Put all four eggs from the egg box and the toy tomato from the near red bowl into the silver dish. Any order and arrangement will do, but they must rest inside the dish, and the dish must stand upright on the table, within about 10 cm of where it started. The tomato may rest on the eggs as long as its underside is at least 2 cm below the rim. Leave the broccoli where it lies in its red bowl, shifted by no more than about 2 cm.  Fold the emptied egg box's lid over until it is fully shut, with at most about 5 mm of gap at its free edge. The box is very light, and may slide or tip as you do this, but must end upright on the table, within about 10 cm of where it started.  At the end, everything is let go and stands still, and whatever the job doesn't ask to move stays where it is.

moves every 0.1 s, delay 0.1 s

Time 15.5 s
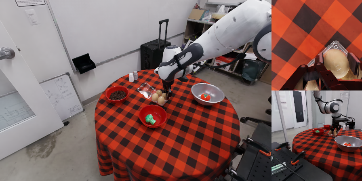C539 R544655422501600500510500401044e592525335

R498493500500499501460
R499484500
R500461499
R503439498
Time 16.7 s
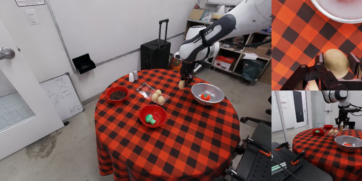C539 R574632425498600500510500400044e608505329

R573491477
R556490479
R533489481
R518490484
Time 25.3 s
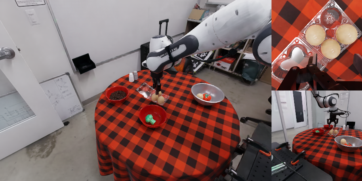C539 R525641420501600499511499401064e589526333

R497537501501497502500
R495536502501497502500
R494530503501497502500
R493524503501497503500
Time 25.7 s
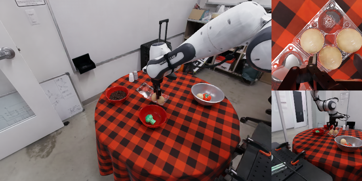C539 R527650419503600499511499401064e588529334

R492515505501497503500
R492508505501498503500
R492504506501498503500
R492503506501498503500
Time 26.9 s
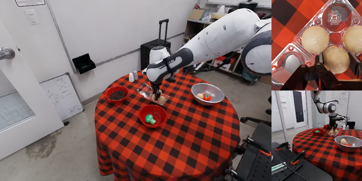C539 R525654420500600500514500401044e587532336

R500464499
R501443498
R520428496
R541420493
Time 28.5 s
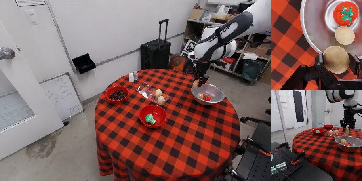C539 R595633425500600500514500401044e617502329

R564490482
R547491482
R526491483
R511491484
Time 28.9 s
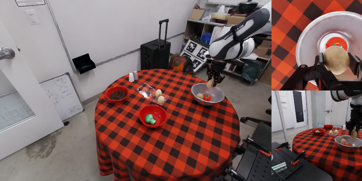C539 R615632425500600500514500401044e624499329

R504491485
R502491486
R502492486
R502492486
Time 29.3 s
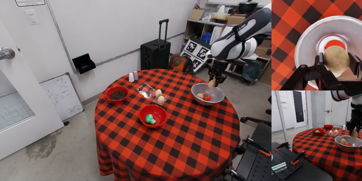C539 R616632424500600500515500401044e625498328

R502492487
R502494490
R502496494
R502499498
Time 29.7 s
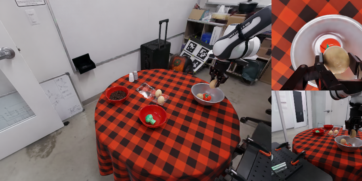C539 R616630421499600500514500401044e625496325

R502501501
R501503503
R501503503
R500502503
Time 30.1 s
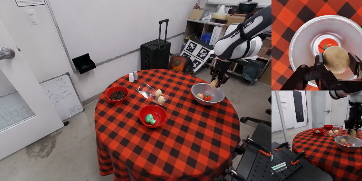C539 R617630420499600500514500401044e626496324

R500503503
R500503503
R500503503
R500502503
R500501503
R500500503
R500500503
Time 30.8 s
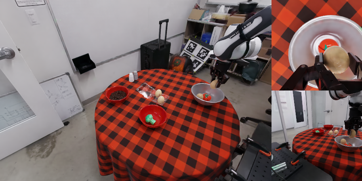C539 R617630420500600500514500401044e626496325

R507505503
R513510503
R520524503
R524536504
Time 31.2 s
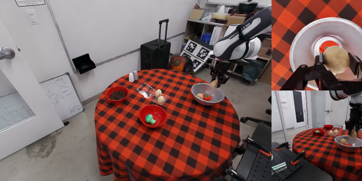C539 R618632421500600500514500401044e625497326

R518543503
R510545502
R500539501
R495532502500500503490
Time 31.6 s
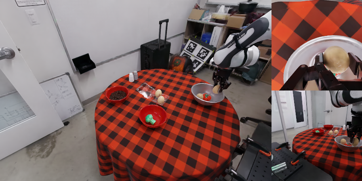C539 R625643421503600500514499401044e625501332

R494519502500500503520
R495509502500501504520
R496502502500501504520
R497499501500501504513
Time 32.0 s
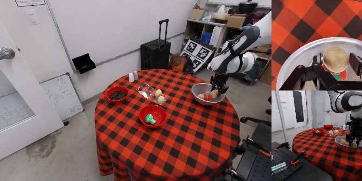C539 R624650421503600500514499401055e623505336

R496499500500501504500
R496499499500500504500
R497499499
R498499499
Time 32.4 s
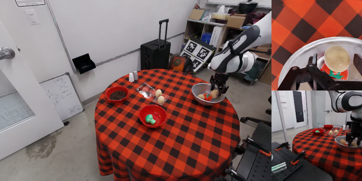C539 R624650422501600500514500401064e624505336

R499498499
R499498499
R499498499
R499498499
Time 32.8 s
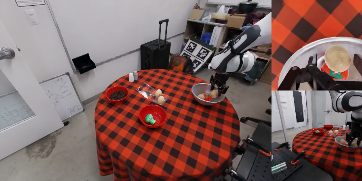C539 R624650422500600500514500401064e625505336

R500498499
R500498499
R500499498
R501500498
R501500498
R501500498
R501491498
R501482498
R494463497499502499500
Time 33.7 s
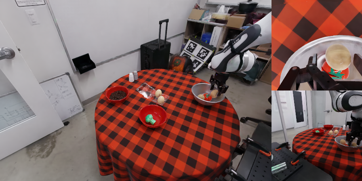C539 R623649423499600501514501401064e625504335

R489448495499504499500
R465454491499519499500
R443467488499532498500
R423487484498542497500
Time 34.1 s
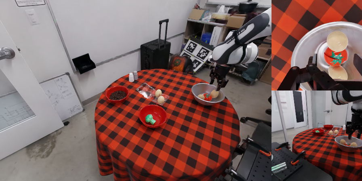C539 R617637423497600501505501400064e624500330

R414502484497547497500
R412509486497549496500
R414511492498550496500
R414512497498551497500
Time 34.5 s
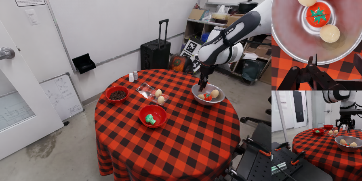C539 R590634417497600500462499407064e615499325

R413513500499551497500
R412513502499552497500
R411514502499551496500
R414514503499549496500
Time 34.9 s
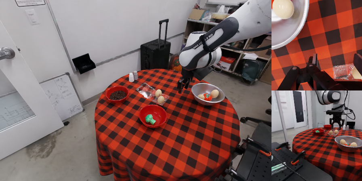C539 R563636413496600500423497437064e604503323

R418514504499546496500
R436513506499537496500
R452512508500529496500
R474511510500518496500
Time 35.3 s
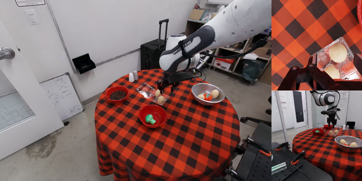C539 R539637410496600500404496474064e593511322

R488509510500511496500
R496507509500507496500
R499505507500505496500
R499505505500503496500
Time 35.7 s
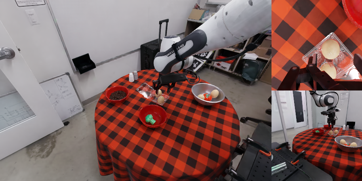C539 R535638412497600500401497484064e589514322

R498505504500503497500
R497506503500502497500
R498505503
R499503502
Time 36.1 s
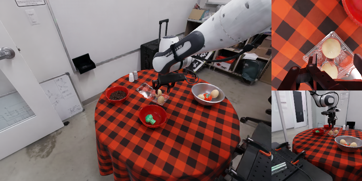C539 R535639413499600500401499486064e588516323

hold
hold
R502498500
R501498499
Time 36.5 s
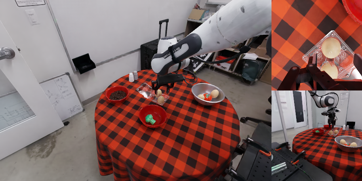C539 R534640413500600500401500487064e587517323

R501498498
R501499498
R501499498
R501499498
R501499498
R501499498
R500505498
R500511497
R500523497
R499535497
R498539500
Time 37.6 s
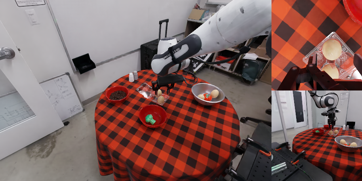C539 R535642412501600499401501486064e586518323

R498539503
R497533505
R496527506502501502500
R494518507501501503500
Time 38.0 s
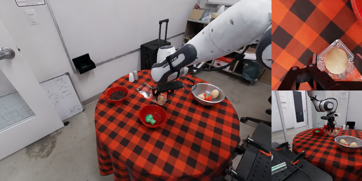C539 R536651411503600499401503486064e584522325

R493512507501500503500
R493507507501500503500
R493506508501500503500
R493506507501500503460
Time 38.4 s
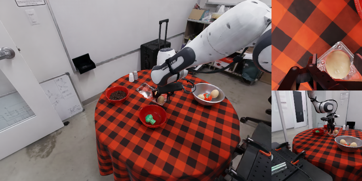C539 R536654411503600499401503487064e584523325

R494506507501500503460
R495506506501500502460
R497505504501499501460
R498504503501499501460
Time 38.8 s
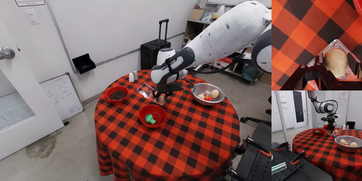C539 R534654412501600499401501488044e584524326

R499504501501499500460
R500495500500499500460
R501487499
R501466499
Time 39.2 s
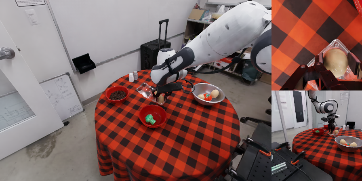C539 R534654413500600500401500487044e584524326

R502445499
R520428502
R539418503
R566434506
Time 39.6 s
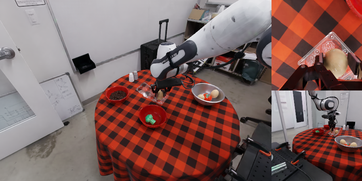C539 R533644416498600501401498487044e586520325

R586455505498500497490
R598477504498500497490
R602489503498500497490
R599492504498499498490
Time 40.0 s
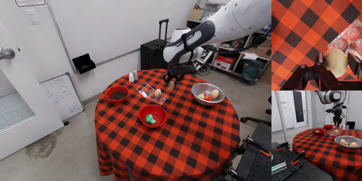C539 R554632423498600501401498488044e595511325

R595491505
R592489506
R590488506
R583488505
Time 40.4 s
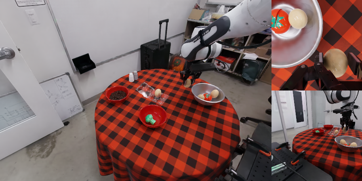C539 R582633429499600500401499487044e604508329

R577489504
R559489500
R544490497
R523490492
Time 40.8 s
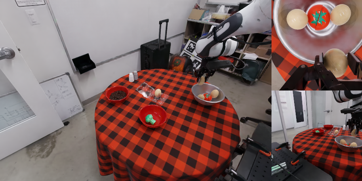C539 R604633434500600500401500487044e611507332

R510490489
R503490488
R501489488
R501489488
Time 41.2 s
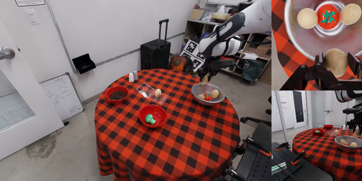C539 R608633435500600500401500487044e613507333

R502490489
R502492491
R504495494
R504498497
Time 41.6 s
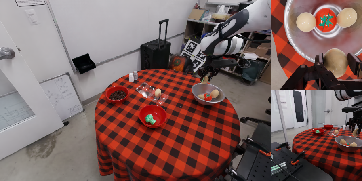C539 R608631433499600500401499487044e613504331

R503500499
R502502501
R500502502
R500502503
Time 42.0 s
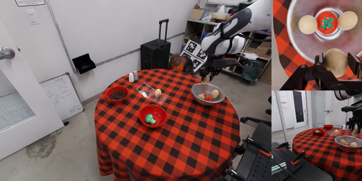C539 R609630432499600500401499486044e614504330

R500501503
R500501503
R500501503
R500501503
R500501503
R500501503
R499509501
R499517499
R499533498
R498546498
R497550498
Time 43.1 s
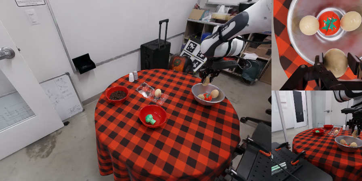C539 R609635432501600500401501486044e613505332

R496549498
R497540500
R496531501501501503490
R496518503501500504520
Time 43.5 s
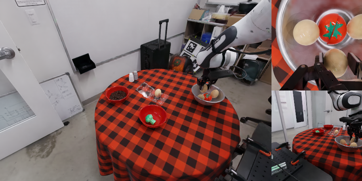C539 R610648430504600499401504487044e609511336

R495509504500500504520
R494503504500500505520
R495501503500500505512
R495501502500500505500
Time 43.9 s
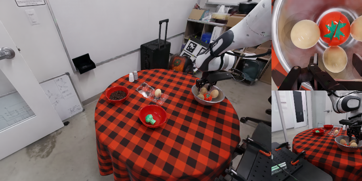C539 R610651431504600500401504487062e609513338

R495502501500500504500
R496502501500499504500
R497501500
hold
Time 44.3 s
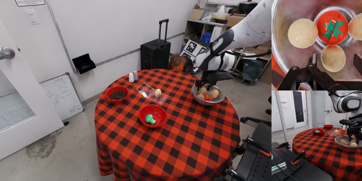C539 R609652431501600500401501487064e610514338

hold
R499492500
R500484500
R498465499
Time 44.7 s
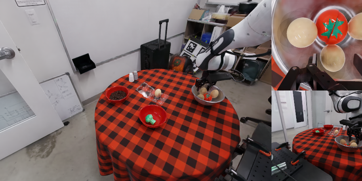C539 R608652431499600500401500487064e610513338

R498447497
R477446494
R457451490498500498500
R436470488498501497500
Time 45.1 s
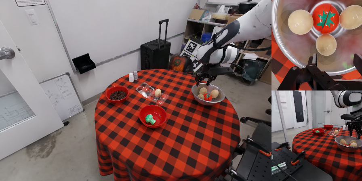C539 R604640434497600502401497485064e611509335

R425488488498502496500
R422501489498502495500
R423508493498502494500
R425511497498502494500
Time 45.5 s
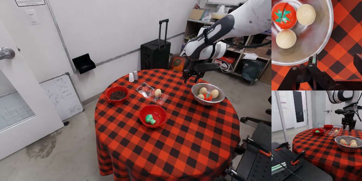C539 R580634431495600502401495485064e605508330

R426512500498502494500
R425511502499503494500
R424511503499503494500
R429510504500502494500
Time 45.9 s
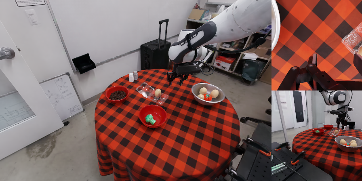C539 R555636429495600500401495485064e597515331

R435510504500502494500
R451509505500502494500
R465508505500502494500
R483507506500502494500
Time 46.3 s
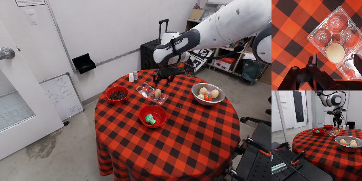C539 R535638428495600499401494485064e590524332

R495505505501502494500
R502503503501502494500
R505502502500502494500
R505501501500502494500
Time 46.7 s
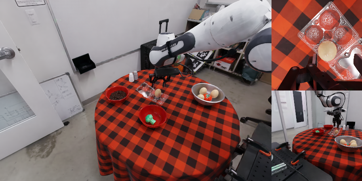C539 R530639430495600500401495485064e588528333

R506501501500502494500
R505502501501502495500
R503502500501502496500
R502501500
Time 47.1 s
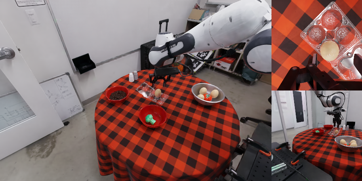C539 R531639430499600500401498486064e588529333

hold
hold
hold
hold
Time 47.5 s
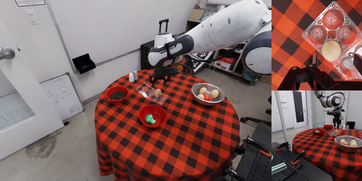C539 R532640430501600500401501487064e587529333

hold
R500506501
R499512502
R499524503
R498534505
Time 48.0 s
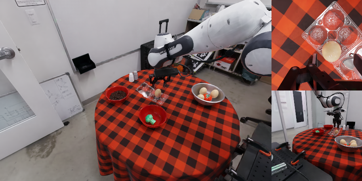C539 R532641430501600500401501487064e587530333

R497536506
R495534507
R494528507501500503500
R493523506500500504500
